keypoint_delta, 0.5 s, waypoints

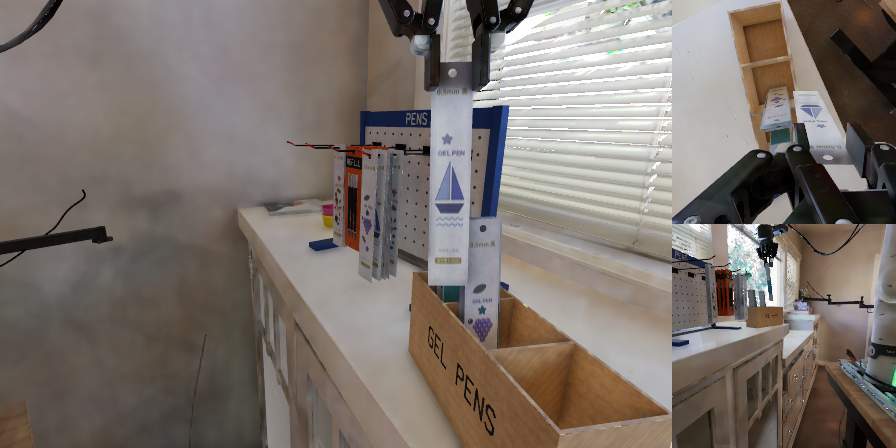R 94 -36 306, 2 99 -17, -100 2 4, 33. Camera 272, 0 27 96, 100 0 0

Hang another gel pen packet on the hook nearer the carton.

R439526540478502501513503530
